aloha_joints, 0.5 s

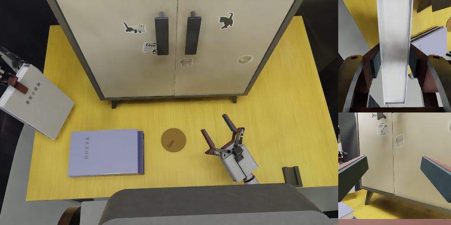R joints 69 -82 -102 -92 -24 -45 30, 342 -116 268, 78 51 36, 56 -83 -3, 77. L joints -118 -61 91 -101 -56 125 -1, 478 498 268, -6 -32 -95, -33 -89 32, 35. Camera 50 29 1076, 38 -1 -93, -3 -100 0
[-2.054, -1.070, 1.592, -1.762, -0.975, 2.180, -0.024, 0.44, 1.212, -1.430, -1.775, -1.611, -0.416, -0.786, 0.517, 0.98]

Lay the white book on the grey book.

[-1.859, -1.202, 1.165, -1.694, -1.328, 2.256, -0.087, 0.00, 1.212, -1.430, -1.775, -1.611, -0.416, -0.786, 0.517, 1.00]
